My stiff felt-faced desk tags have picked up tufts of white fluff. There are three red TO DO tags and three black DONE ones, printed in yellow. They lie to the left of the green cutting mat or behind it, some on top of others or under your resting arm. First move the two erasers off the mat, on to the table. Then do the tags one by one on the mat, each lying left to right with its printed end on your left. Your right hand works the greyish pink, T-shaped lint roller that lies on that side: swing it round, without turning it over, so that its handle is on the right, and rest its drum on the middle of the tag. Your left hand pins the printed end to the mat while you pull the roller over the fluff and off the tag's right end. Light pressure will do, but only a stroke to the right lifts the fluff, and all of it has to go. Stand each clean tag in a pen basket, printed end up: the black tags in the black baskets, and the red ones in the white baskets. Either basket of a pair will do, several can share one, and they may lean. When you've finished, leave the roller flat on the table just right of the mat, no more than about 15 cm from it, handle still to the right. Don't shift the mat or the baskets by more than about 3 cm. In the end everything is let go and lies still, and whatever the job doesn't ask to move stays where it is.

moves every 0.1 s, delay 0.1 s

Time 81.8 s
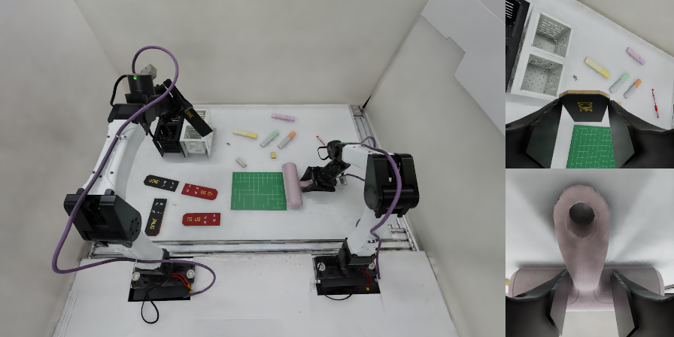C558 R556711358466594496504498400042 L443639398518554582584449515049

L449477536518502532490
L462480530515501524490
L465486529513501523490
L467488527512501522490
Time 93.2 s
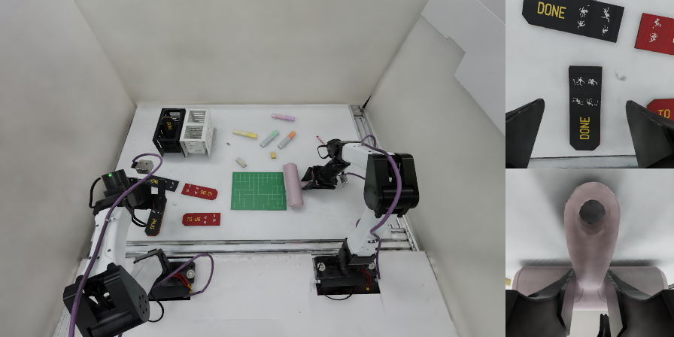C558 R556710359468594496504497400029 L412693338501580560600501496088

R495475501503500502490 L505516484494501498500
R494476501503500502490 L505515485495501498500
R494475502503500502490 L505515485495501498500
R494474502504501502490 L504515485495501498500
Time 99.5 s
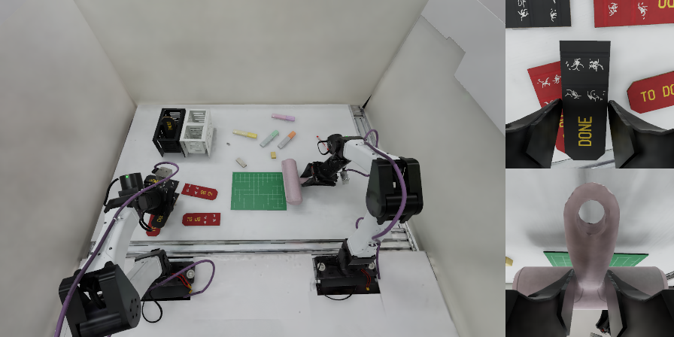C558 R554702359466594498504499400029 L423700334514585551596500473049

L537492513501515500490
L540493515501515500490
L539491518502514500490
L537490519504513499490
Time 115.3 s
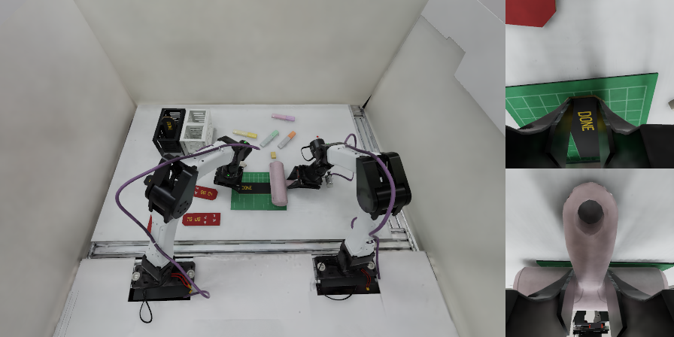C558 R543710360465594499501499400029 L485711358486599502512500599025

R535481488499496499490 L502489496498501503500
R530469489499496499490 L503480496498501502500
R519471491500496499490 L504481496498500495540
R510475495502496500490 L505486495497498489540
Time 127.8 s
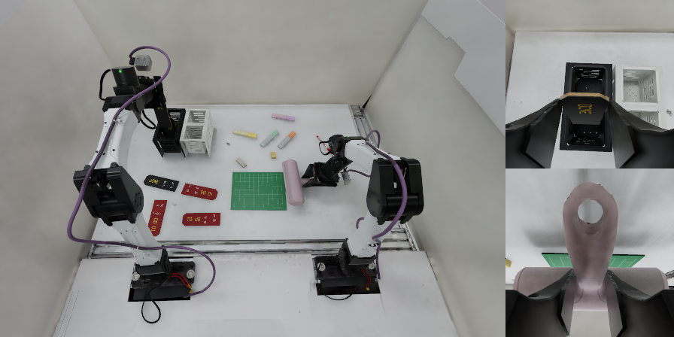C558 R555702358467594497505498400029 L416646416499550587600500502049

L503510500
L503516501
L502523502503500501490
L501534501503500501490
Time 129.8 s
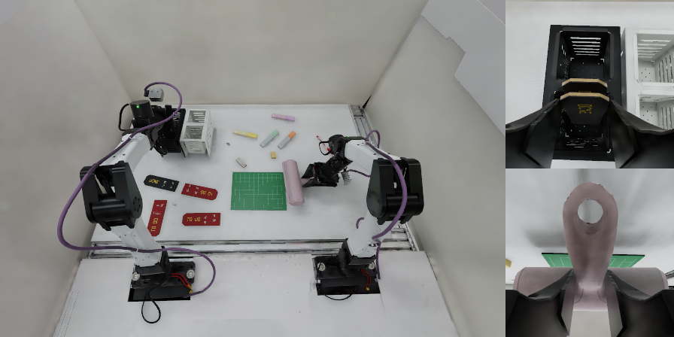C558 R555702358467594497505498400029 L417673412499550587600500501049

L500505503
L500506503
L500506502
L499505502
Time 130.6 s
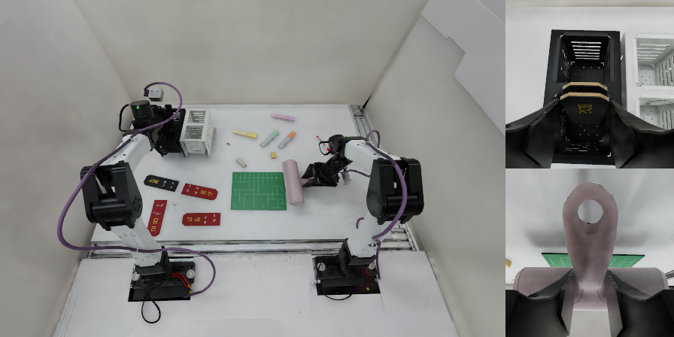C558 R555702358467594497505498400029 L417672413499548588600500501049

L500507500
L499506500
L499505500
L500502500
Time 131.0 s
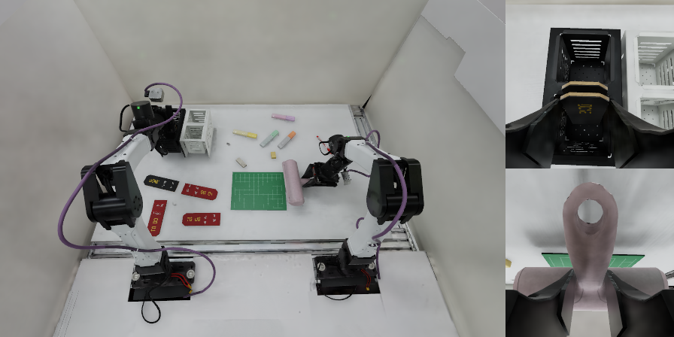C558 R555702358467594497505498400029 L417674413499549587600500501049

hold
hold
hold
L499500499499500500518
L500499499499500500518
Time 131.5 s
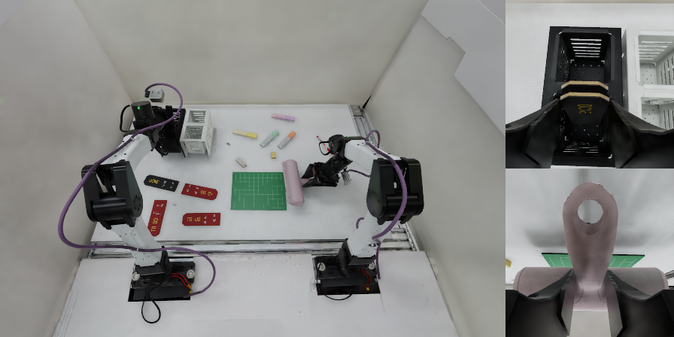C558 R555702358467594497505498400029 L417674413499549587600500501050

L500500499499500500516
hold
hold
hold
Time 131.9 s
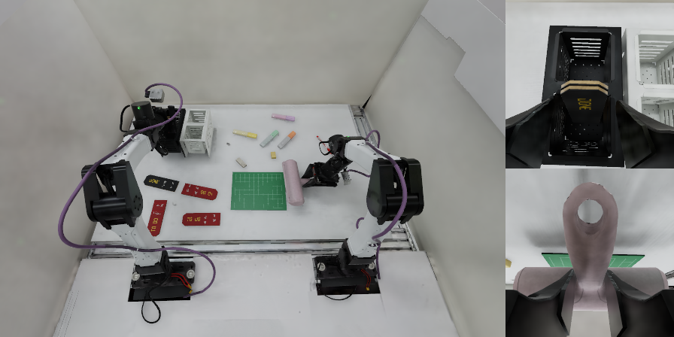C558 R555702358467594497505498400029 L417674413499549587600500501066

hold
L500490492501500500522
L500483484501500500522
L504471468501500500516
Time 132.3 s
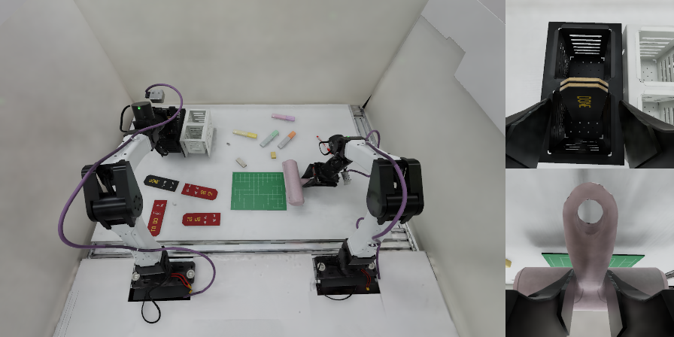C558 R555702358467594497505498400029 L417675413499551586600500501079

L508460452
L517459447501508502500
L521465450500514504500
L520484464497515504500
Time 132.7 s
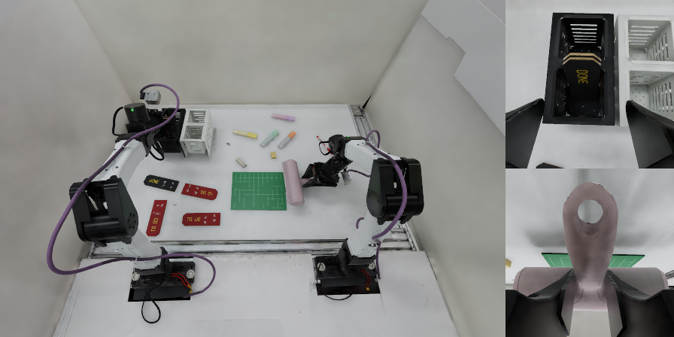C558 R555702358467594497505498400029 L419665401500549587600501499088

L526505466493518504500
L532516464491521504500
L529514467492518503500
L529508463495520504500
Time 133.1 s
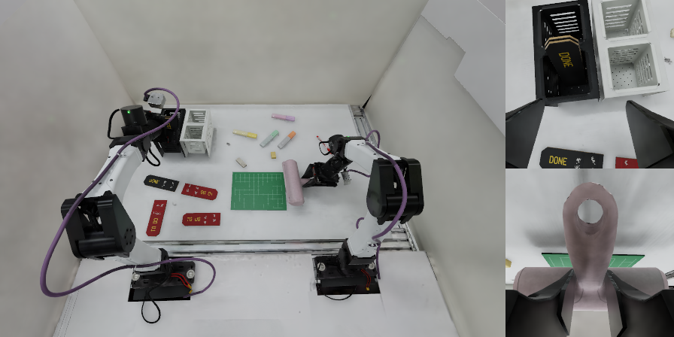C558 R555702358467594497505498400029 L425664393511554583599504484088

L528505461496522504500
L523506466497519504500
L524510463496521504500
L524514461495522504500
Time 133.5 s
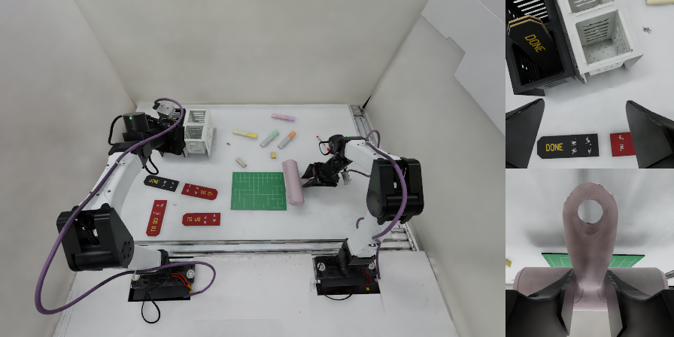C558 R555702358467594497505498400029 L431666384521558578595507469088

L521514464495519503500
L522514460495521503500
L522515458495522503500
L519514463495519503500
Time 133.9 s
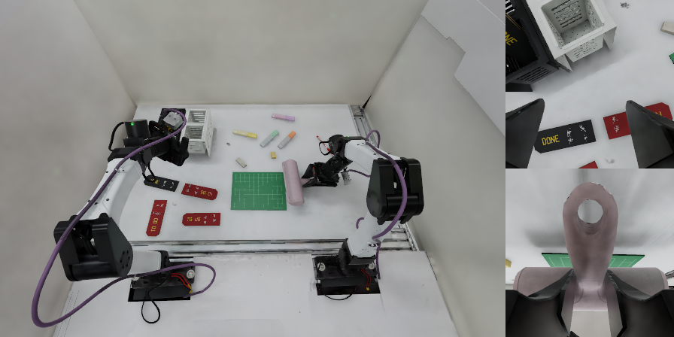C558 R555702358467594497505498400029 L436669375532563571587509452088

L521516460495521503500
L522517458495523503500
L520517461495520502500
L521517458494521502500
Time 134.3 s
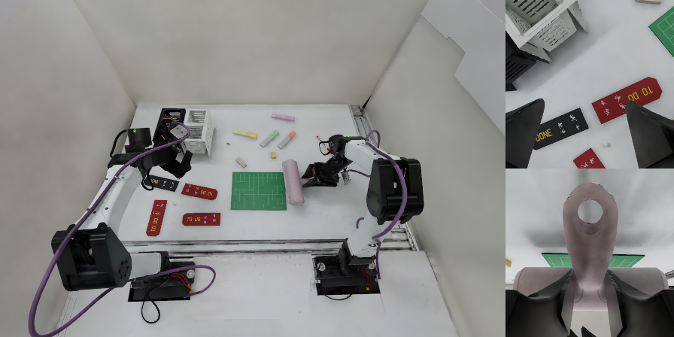C558 R555702358467594497505498400029 L440673365541568561577511437088

L522517456494522503500
L519515461494520502500
L520518457493521502500
L520519455493522502500
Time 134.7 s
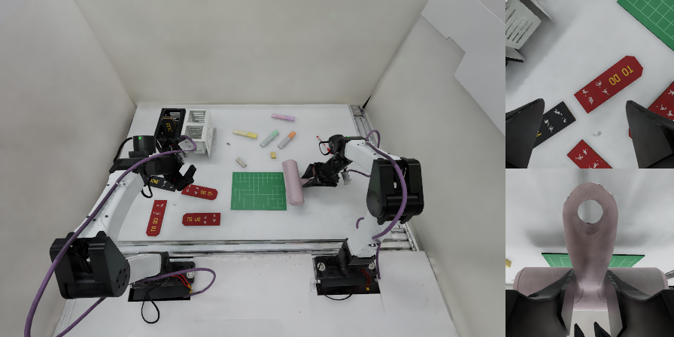C558 R555702358467594497505498400029 L445677356548572550564511424088

L518518459493519501500
L520520456493521501500
L519522456493522502500
L517521461493519501500
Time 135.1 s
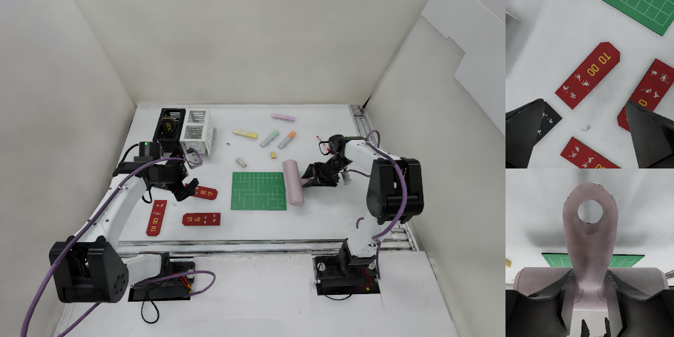C558 R555702358467594497505498400029 L449682347552576538549510413088

L517524459492520501500
L516525459492520501500
L515523463493518501500
L515524464493518501500
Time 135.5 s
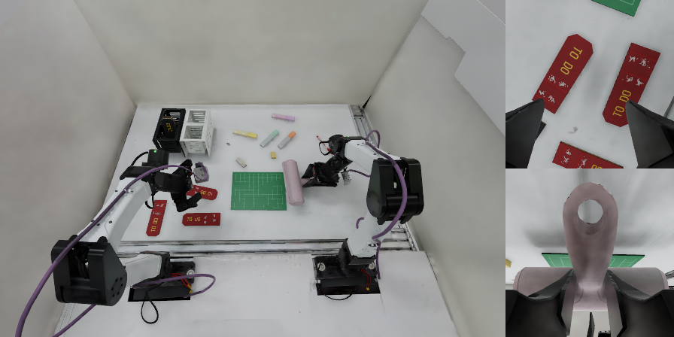C558 R555702358467594497505498400029 L452688338554581524532507406088

L512522469493516501500
L510523470493514500500
L509522472493513500500
L506518477493509500500
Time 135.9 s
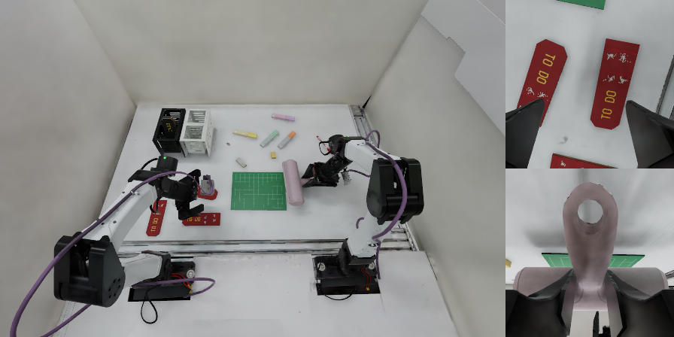C558 R555702358467594497505498400029 L455693333555582515519506402088

L506515479493508500500
L505514481493506499500
L504515480493506500500
L504515479493506500500
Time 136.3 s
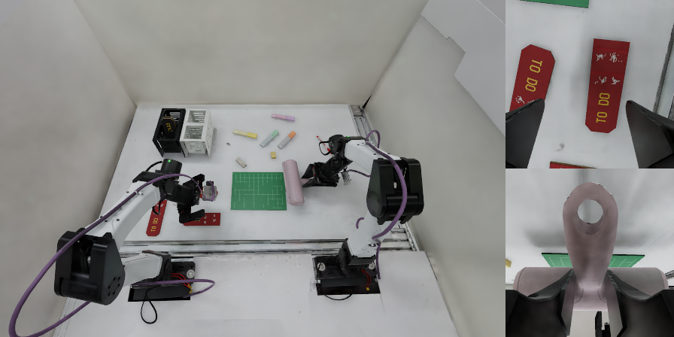C558 R555702358467594497505498400029 L457696330554584509510504401088

L504514480493506500500
L504514481493506500500
L503514482493505500500
L502511484494504500500
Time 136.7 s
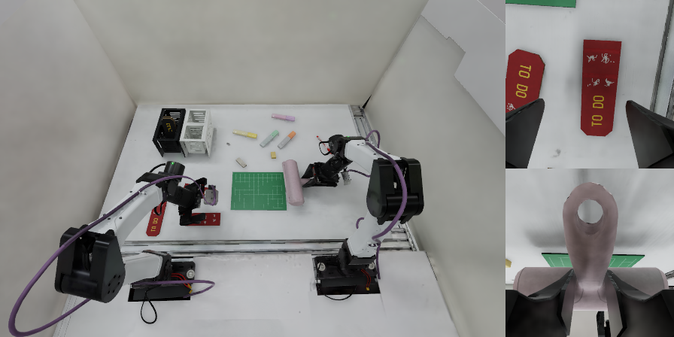C558 R555702358467594497505498400029 L458699327554584505505503400088

L502509485495502499500
L501507487495501499500
L501507487495501499500
L501505488495501499500
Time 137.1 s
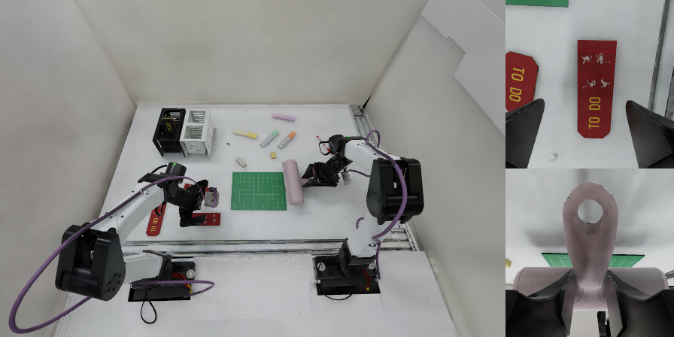C558 R555702358467594497505498400029 L458700326553584503503502400088

L501505488495501499500
L501504489496501499500
L502503492496501499500
L502501495
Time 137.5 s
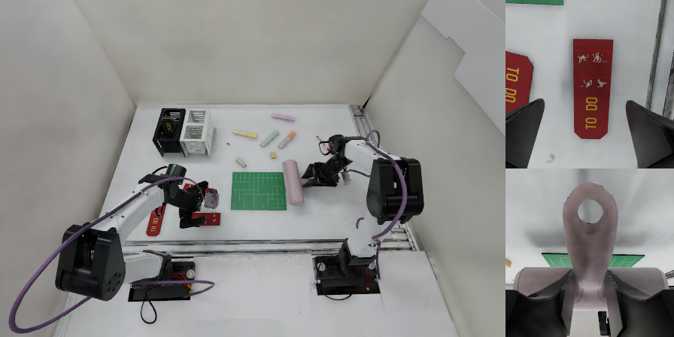C558 R555702358467594497505498400029 L458701325553585502503500400088

L502500497
L501499498
L501499499
hold
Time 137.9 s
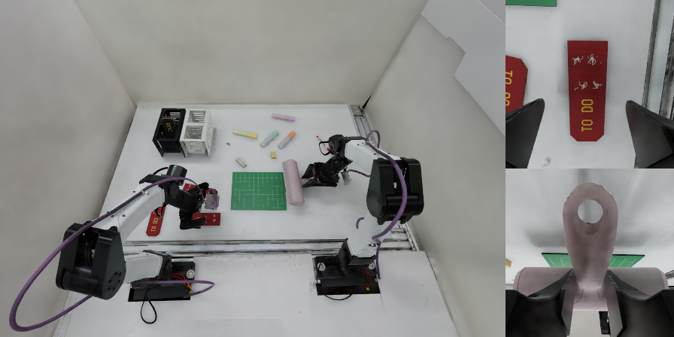C558 R555702358467594497505498400029 L458701324554584500502498400088

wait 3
L500506501
L501512500
L501513500
L501515500
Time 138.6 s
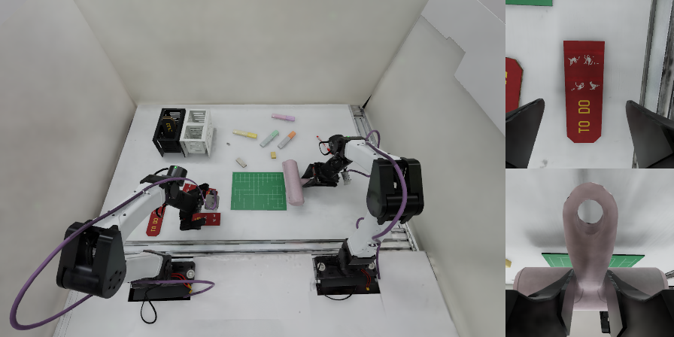C558 R555702358467594497505498400029 L458703323554584498502496400088

L502513503
L502513503
L502513503
L502509504
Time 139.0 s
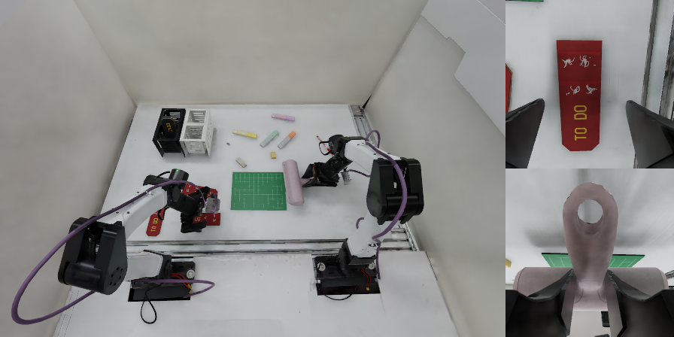C558 R555702358467594497505498400029 L458707322554584497501496400088

L502509504
L501509503
L501510502
L501508502
